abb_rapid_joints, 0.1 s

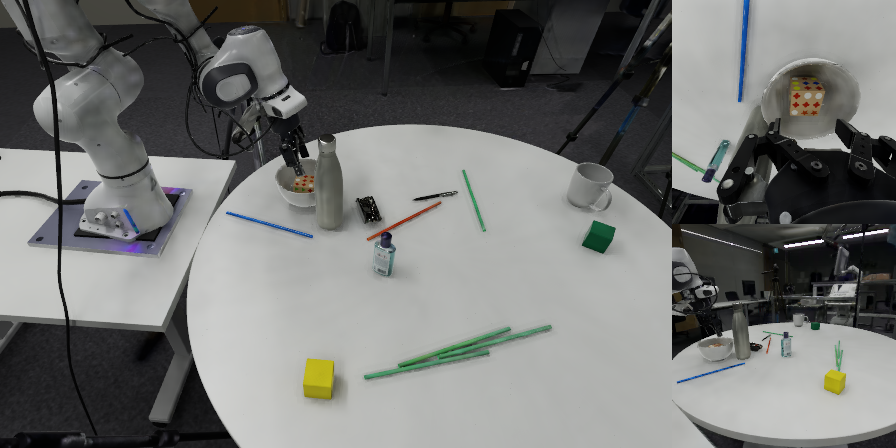R joints -6 -10 22 -166 -14 174 30, 400 110 117, 30 -2 -95, 0 100 -2, 79. Camera 554 -742 736, -6 72 -69, 100 8 0
MoveAbsJ [-6.0,-9.8,21.8,-166.4,-14.2,174.2,29.7], vmax, fine, tool0;
g_MoveTo 78.5;

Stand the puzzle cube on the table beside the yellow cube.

MoveAbsJ [-26.9,1.7,33.5,-160.2,-50.4,178.2,61.2], vmax, fine, tool0;
g_MoveTo 78.2;
